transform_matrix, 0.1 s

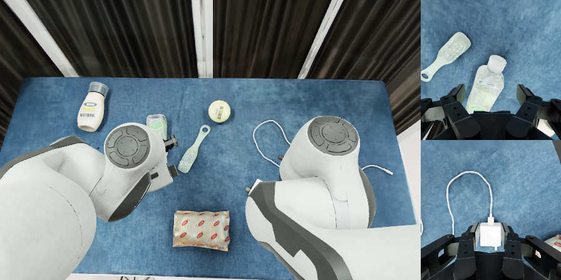R 419 -206 118, -1 0 -100, -85 53 1, 32. L 533 124 91, 33 8 -94, -39 92 -5, 74. Camera 245 -43 843, 39 2 -92, 0 -100 -2
right matrix: -0.525 -0.851 -0.009 0.419 -0.851 0.525 -0.003 -0.206 0.008 0.006 -1.000 0.118; gripper: 0.032
left matrix: -0.861 -0.385 0.333 0.533 -0.380 0.921 0.084 0.124 -0.339 -0.055 -0.939 0.091; gripper: 0.074

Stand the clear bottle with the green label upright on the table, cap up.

left matrix: -0.890 -0.268 0.370 0.557 -0.260 0.963 0.071 0.128 -0.375 -0.033 -0.926 0.092
